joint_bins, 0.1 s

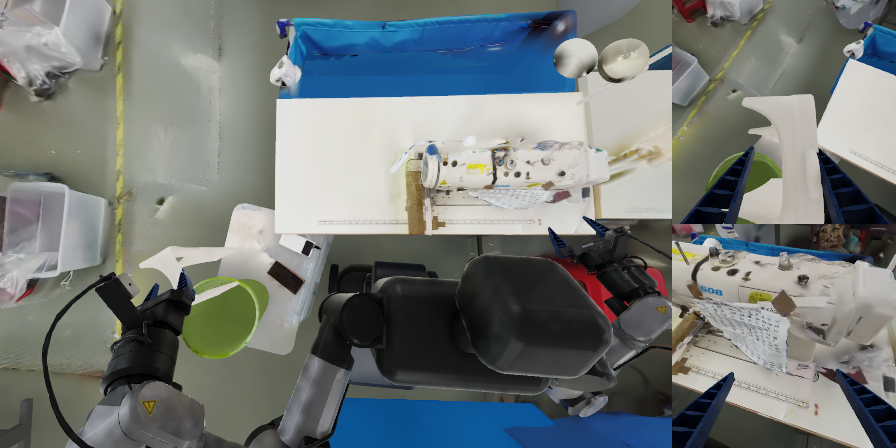R joints 34 -28 -55 -124 84 -73 39, 244 -421 237, 75 29 -59, 37 -93 1, 101. L joints 92 41 111 -104 -54 -79 -78, 47 588 536, 54 37 -75, 54 -84 -3, 58. Camera 156 220 1113, 6 5 -100, 7 -100 -5

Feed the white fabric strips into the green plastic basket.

128 128 128 128 128 128 128 255 138 126 126 139 127 127 121 45
